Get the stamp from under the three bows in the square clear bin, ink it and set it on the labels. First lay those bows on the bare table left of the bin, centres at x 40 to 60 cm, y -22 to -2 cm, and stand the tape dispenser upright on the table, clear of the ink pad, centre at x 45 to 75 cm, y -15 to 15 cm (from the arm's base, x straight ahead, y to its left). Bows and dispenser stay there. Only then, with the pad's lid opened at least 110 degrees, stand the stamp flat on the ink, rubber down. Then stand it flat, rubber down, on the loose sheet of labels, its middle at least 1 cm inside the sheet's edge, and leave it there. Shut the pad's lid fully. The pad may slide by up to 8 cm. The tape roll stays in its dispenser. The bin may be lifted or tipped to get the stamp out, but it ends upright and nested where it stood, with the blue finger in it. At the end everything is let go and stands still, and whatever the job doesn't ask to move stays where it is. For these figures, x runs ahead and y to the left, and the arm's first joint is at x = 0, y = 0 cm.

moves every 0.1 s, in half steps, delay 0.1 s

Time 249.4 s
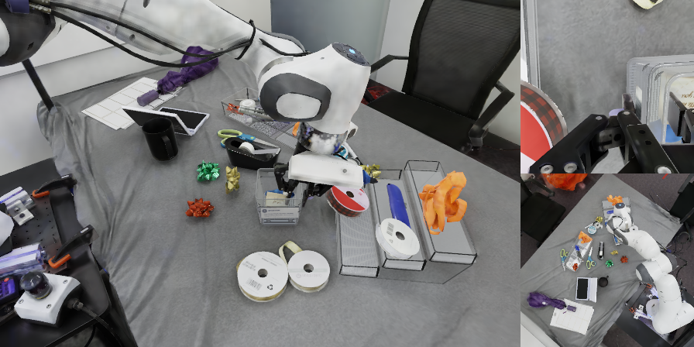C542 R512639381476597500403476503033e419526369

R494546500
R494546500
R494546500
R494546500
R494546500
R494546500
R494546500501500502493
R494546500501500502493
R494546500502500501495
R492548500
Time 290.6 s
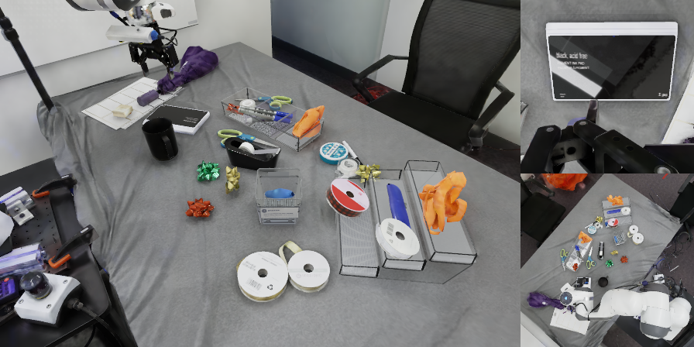C542 R414615495499600500405499532088e378490398

done
